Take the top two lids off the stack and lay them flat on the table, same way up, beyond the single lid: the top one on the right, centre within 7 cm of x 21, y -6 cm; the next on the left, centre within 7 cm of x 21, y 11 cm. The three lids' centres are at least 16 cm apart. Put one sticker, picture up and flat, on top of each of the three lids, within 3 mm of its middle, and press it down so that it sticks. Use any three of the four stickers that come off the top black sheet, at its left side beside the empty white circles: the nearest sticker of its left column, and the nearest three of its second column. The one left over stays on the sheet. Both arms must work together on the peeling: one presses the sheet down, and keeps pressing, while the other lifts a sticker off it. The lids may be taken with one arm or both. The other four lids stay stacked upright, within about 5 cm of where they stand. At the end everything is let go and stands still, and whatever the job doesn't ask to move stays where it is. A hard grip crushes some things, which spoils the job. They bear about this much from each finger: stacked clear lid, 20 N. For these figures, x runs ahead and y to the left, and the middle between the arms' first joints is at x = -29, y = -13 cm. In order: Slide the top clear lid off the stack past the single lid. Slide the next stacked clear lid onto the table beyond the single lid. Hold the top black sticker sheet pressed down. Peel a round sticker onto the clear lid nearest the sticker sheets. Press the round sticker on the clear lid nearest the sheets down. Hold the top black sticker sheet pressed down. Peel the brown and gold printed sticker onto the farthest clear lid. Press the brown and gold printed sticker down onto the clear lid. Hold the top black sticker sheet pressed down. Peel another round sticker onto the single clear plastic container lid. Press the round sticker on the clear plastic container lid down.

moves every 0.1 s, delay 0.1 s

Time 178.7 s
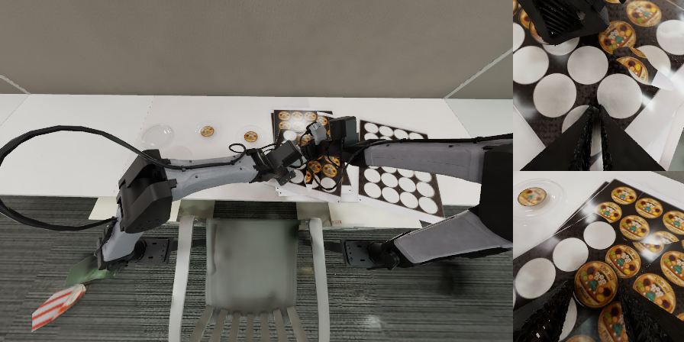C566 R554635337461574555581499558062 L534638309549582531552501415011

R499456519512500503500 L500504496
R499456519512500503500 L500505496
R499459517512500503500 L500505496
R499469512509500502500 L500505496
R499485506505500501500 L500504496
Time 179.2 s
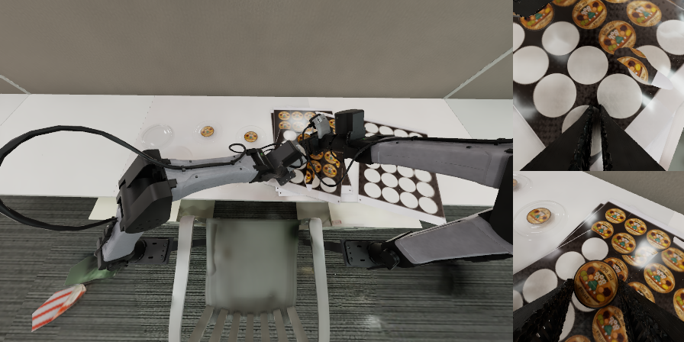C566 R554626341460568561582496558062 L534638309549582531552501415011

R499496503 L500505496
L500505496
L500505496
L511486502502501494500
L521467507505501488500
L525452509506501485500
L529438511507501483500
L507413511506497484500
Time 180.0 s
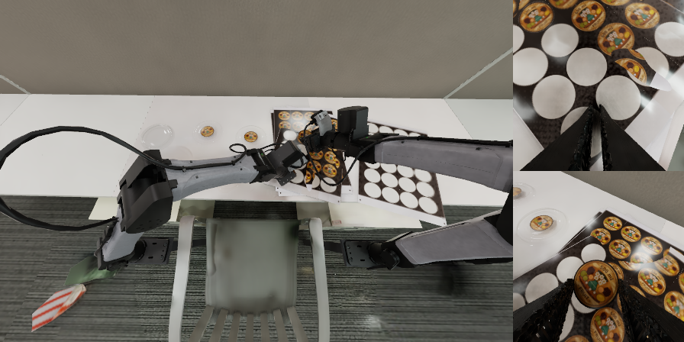C566 R554624342460566563582495558062 L536637309550581531552501415011

L483393511505493487500
R490498495 L448401509503488490513
R481495490 L425406509504484490513
R462491482498497499500 L408425514504480492518
R444486474497493499500 L405443518504478493512
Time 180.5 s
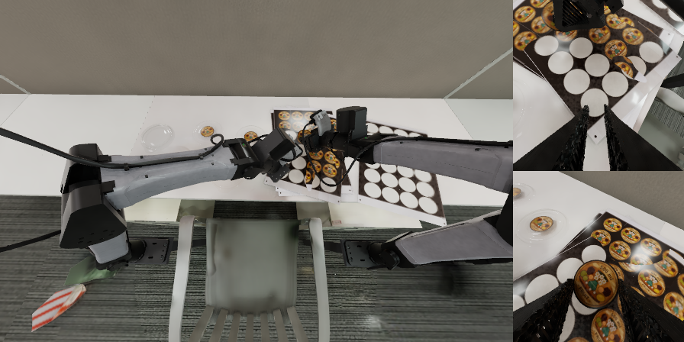C566 R552623341460566564581493558062 L522620308549580534559498419026

R433484469495490499500 L407453516504478494517
R433486466493490498500 L408456513505478494511
R435495464490490496500 L409452512506478494516
R437505462488490494500 L407451512506479494511
R438517461486490491500 L405453511505479495517
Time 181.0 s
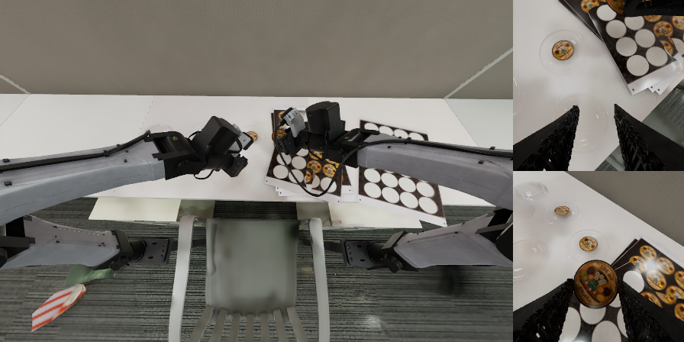C566 R522611332448563557569492572062 L484614310536583543578498438052

R439526459485490489500 L403458508504479497511
R440528459485490489500 L403461503504480498516
R440527459486490489500 L404464499503482499511
R446532462487490489500 L404464496502483500517
R452539464488491489500 L407464495502485500511
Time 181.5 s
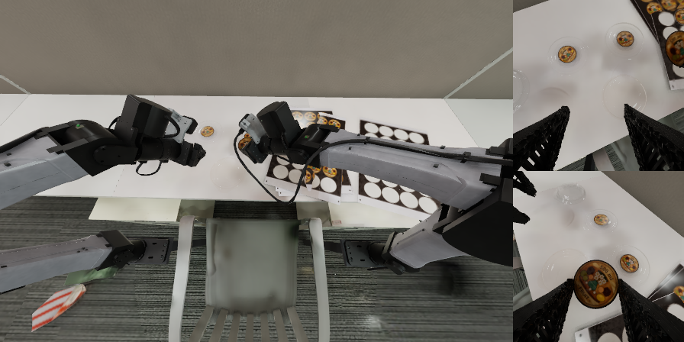C566 R492609320441568543554495584062 L446604315520583551594499466079

R466551470489495489500 L422468492502490500512
R475559475489498490500 L437470490502494500507
R481562479491500491500 L467472492504501499500
R483559483493502492500 L488471495507504498500
R489546488494502494500 L501470498510506497500
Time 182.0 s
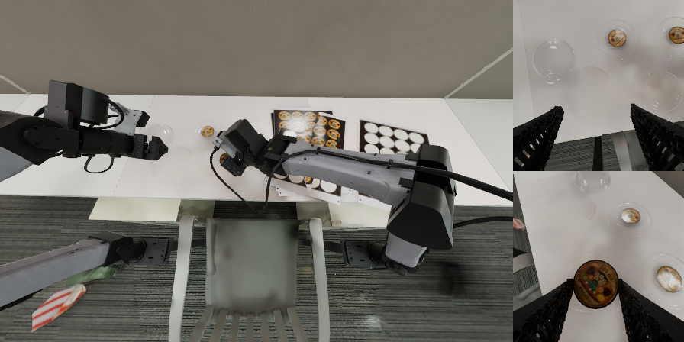C566 R476621312442574533547497588062 L417601314506588547599501486093

R493533492496502497500 L504470499511505497500
R497520497497502499500 L503469501511504497500
R498515498498502499500 L502469501512504497500
R500517497497502498500 L502472501511503497500
R500518496497502497500 L502479501508502498500
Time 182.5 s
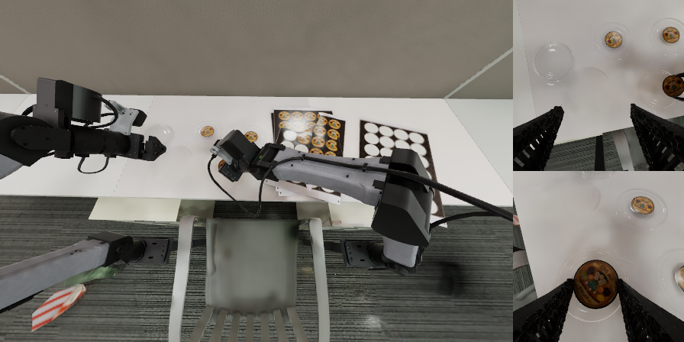C566 R474627310443576532547497588062 L417599314508587548598500483093

R501518497497502497500 L501488502505501499500
R501518497497502497500 L500495503
R500517496497502497500
R500512496498501498500
R499505497 L499500502
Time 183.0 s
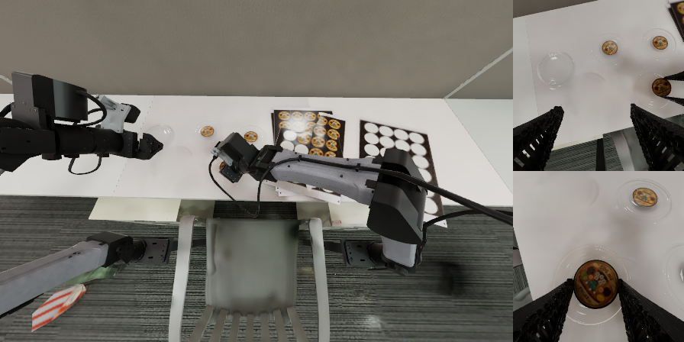C566 R474630310445577532548498588062 L418594313511584554598500480093

R499499498 L499500502
hold
hold
R502501499
R502501499
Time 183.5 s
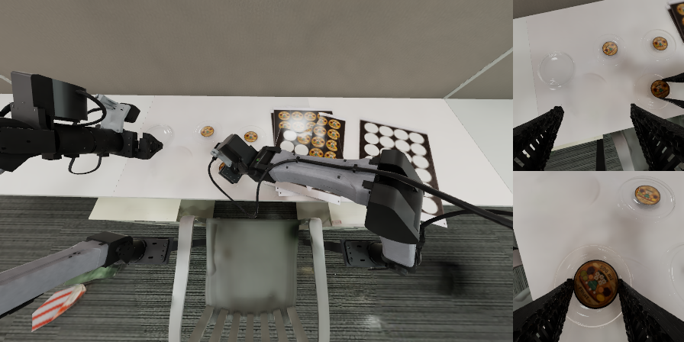C566 R474631309445577532549498587062 L418594314511583554598500480093

R502501499
R502501499
R502501499
R502501499
R502501499
R502501499
R502501499
R502501499
R502501499
R502501499
R502501499
R500506497
R498510494
R498513494
R498515495
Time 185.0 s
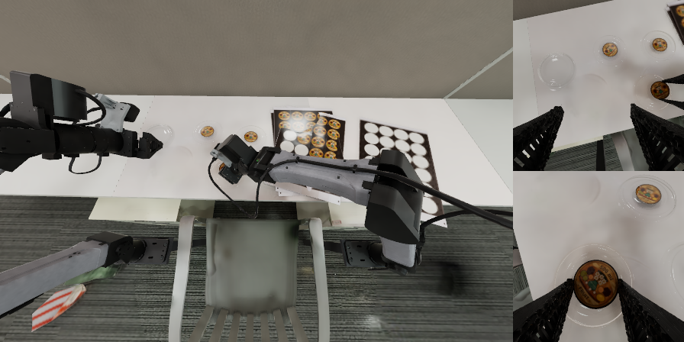C566 R474631309446578532549498587062 L418593314511583555598500480093

R498514499
R498514502
R497515503
R496516503
R496514503
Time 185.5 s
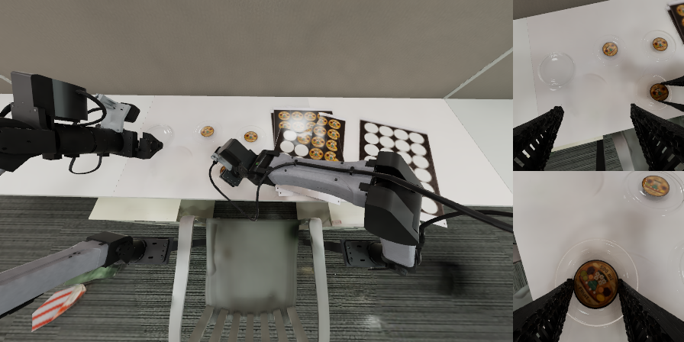C566 R474634307447579531548498588062 L418594314511583554598500480093

R496511503
R496508503
R496508503
R497507502
R499505501
